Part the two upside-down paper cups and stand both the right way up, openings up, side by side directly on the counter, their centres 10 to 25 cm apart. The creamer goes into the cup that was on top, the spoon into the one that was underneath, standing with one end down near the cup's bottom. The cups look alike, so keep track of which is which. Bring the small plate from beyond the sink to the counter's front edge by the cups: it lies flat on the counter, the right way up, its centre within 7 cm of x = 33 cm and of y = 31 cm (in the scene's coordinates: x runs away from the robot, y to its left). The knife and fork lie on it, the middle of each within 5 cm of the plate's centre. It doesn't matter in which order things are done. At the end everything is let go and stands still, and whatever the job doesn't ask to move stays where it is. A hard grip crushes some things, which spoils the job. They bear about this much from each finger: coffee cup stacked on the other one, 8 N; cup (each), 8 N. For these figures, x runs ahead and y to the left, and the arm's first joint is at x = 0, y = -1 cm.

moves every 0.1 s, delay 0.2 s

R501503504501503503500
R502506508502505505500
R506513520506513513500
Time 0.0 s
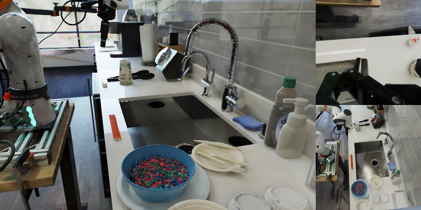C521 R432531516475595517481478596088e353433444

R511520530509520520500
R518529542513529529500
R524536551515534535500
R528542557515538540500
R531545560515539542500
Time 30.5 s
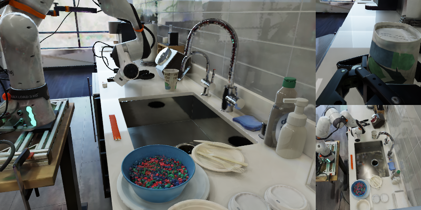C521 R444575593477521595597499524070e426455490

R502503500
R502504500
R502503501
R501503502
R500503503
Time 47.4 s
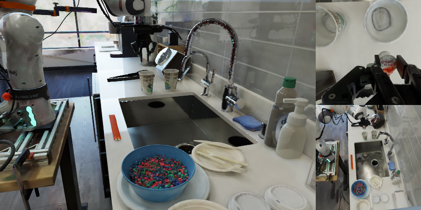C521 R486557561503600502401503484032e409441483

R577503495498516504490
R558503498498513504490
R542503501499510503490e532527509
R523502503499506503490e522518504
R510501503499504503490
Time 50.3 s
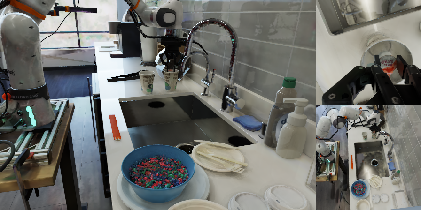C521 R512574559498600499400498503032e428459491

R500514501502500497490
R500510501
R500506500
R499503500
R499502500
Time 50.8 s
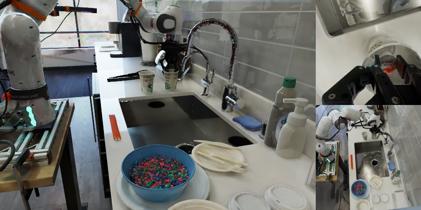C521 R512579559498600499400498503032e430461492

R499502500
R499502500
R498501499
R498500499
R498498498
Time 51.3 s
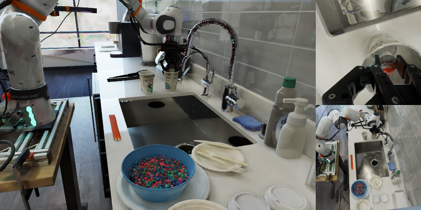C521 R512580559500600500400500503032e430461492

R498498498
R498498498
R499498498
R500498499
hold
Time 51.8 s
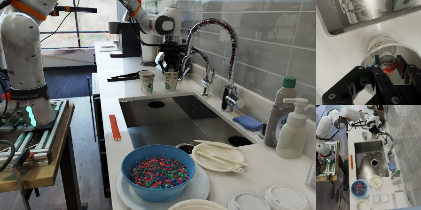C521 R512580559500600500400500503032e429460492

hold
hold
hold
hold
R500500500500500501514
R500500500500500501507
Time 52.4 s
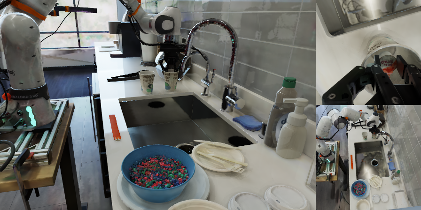C521 R512580559501600500400501503032e429460492

R500500500500500501507
hold
hold
hold
hold
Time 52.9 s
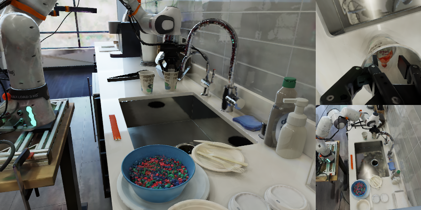C521 R512579559501600500400501503039e429460492

hold
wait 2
R501497500
R501493501
R501482501
R501471501
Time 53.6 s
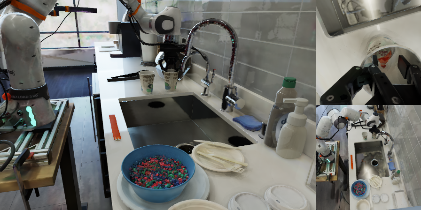C521 R512579559500600500400500503039e429459491

R501463500
R500459500
R499466500
R499474499
R499486500
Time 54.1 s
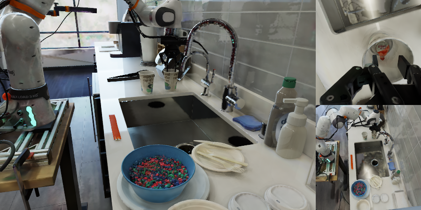C521 R512568559500600500400500503039e427457490

R499495500
hold
hold
hold
R496499495501503500500
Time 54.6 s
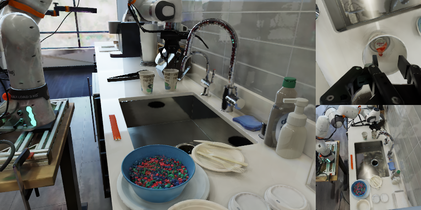C521 R512565559500600500400500503039e425454488

R492497490503506500500
R482493473507517499500
R473489458510526498500
R464485438514536497500
R457483424517543496500
R457485413518548496479
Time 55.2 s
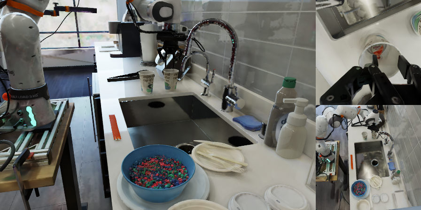C521 R507563550500599511404497529039e418446481

R459487405518550496479
R467493402518551496482
R476498401518551495492
R486503402517550495500
R494506404516548495500
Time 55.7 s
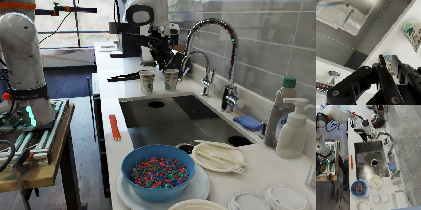C521 R499562521513594530436485576018e405435467

R500507405516546496500
R505508406515546496500
R508508405515546496500
R509508404515546497500
R510509403515546497500
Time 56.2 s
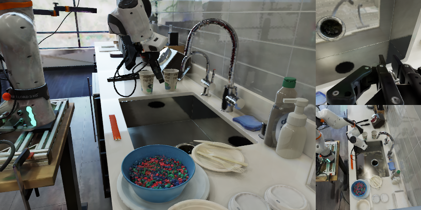C521 R499566487538585537492463593019e399432459

R510511404515545498500
R510513407516544498500
R511515407516544499500
R512517407516545499500
R513518407516545499500
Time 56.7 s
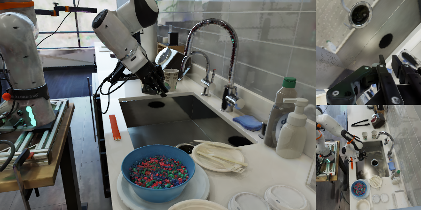C521 R503570448561576523548441566019e403433453

R513520407517546499500
R513521406518546500500
R511521413517543501500
R511521420516539501500
R509518440512530501500
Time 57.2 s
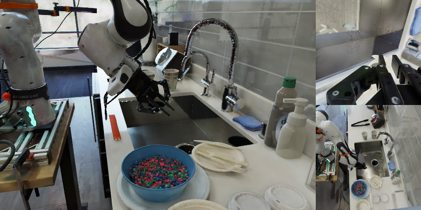C521 R506573418571571503569430520019e410435450

R507516457509522502500
R504513475505513502500
R501510486503507502500
R499508492501504503500
R498506493501502503500
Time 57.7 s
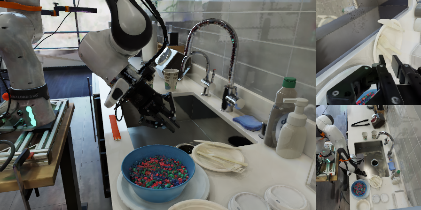C521 R509577403570571492570429492019e418439448

R497505494500502503500
R497505494500502503500
R496505495
R497504496
R498503498
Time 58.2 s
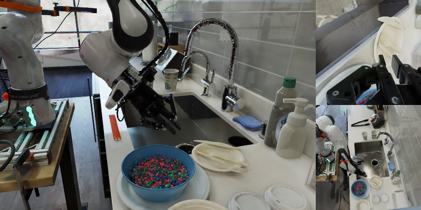C521 R509578402570571491570430491019e419440448

hold
hold
hold
R500499502
hold
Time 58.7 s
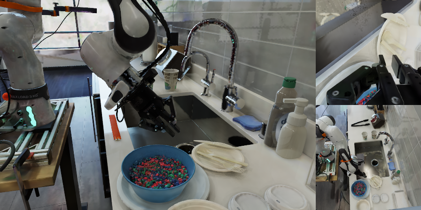C521 R509578401568572490572431490019e420440448

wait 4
R502502500
R504505500
R510513498
R516522497
R521529495
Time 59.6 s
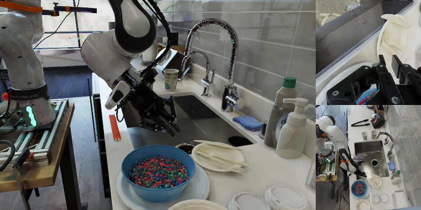C521 R509579401568572490572431491019e422442448

R524534495
R525534495
R524531494
R523526494
R521522495
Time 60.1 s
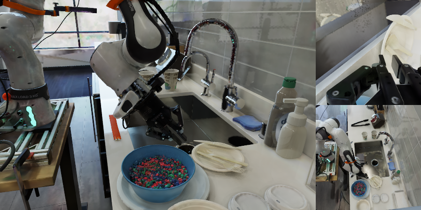C521 R515588400567574491573432491019e429447448

R518517495
R515513496500500497500
R511509497500500497500
R508506498500501497500
R506503498501501497500
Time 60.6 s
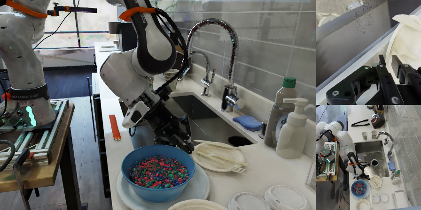C521 R520593399567574491573433491019e436453449

R505502499501501497500
R504502499500500497500
R504502500
R503502500
R502502499
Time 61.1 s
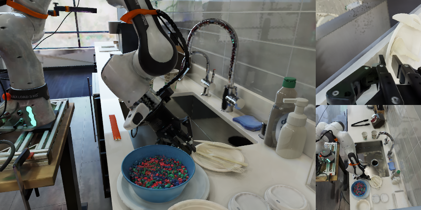C521 R521594399568573491572432490019e437454449

hold
R500499498
R500499498
R500498498
hold
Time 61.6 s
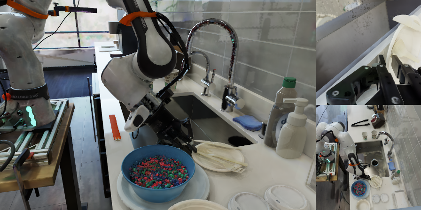C521 R522595399569572491572431491019e437454449

hold
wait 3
R502500501
R505499500
R505501500501500500495
R503502500501500500495
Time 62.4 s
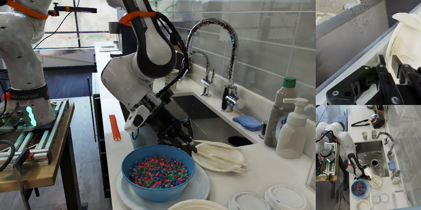C521 R522594398569572491571430491018e437454449

R501505500501500501494
R500506501
R501506501
R501505501
R501504501
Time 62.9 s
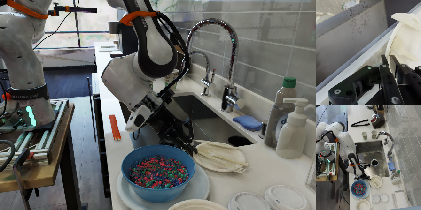C521 R523594398569572490571430491012e438455449

R501503501
R501503501
R501503501
R500502501
R500502502
hold
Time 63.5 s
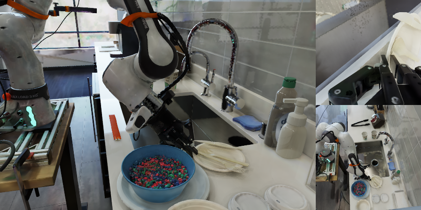C521 R523595398569572490571431491012e438455449

hold
hold
R500500501500500500489
R500500501500500500489
R499500500500500500491
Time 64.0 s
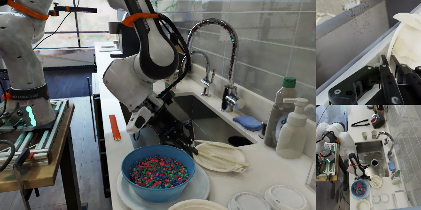C521 R523595398569572491572431491009e438455449

R499500500500500500492
R499500500500500500492
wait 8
R499497500
R499494500
R499485500499500498492
R499476500499500497492
R499468500499500496492
R498462500499500495492
R496464499499500496492
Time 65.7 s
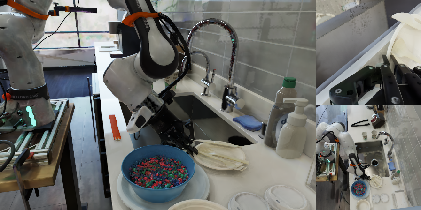C521 R524592398570571491570429490008e437454449

R494469500498500497492
R494478500
R493485501
R494490501
R494491500
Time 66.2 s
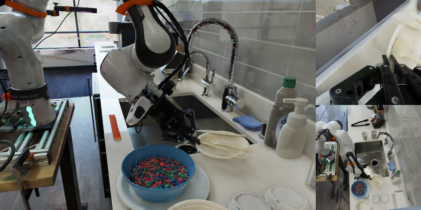C521 R524586398572568491568427490008e433450448

R495491500
R496491500
R496491500
R497493501
R498496501
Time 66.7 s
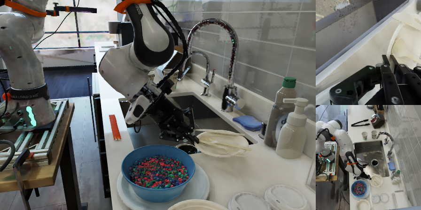C521 R524585398572568491568427491008e432449448

hold
hold
R500502498
R501502498
R501502498
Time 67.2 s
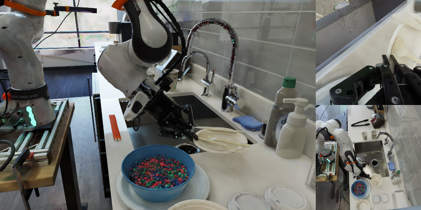C521 R523583399572568490568427492008e431448449

R501502499
R501502499
R501502499
R501502499
R501502499
R499502501500499500492
R496502504500497500492
R489502511501493500492
R482501518501490500492
R473499529502484499492
R466495537502480498492
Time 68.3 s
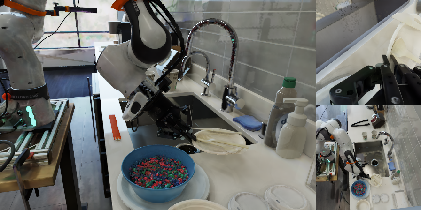C521 R520585400571570492569428494008e430447449

R457491546503476497492
R450488552503473496492
R447486556503471496492
R445484559504470495492
R447484561504469495492
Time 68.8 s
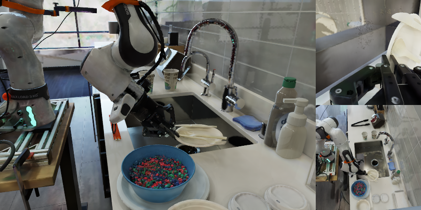C521 R506587414569571512570430514008e423443448

R448484561504469496492
R449485561504469496492
R451485562504470496492
R452486562504470496492
R453486562504470497492
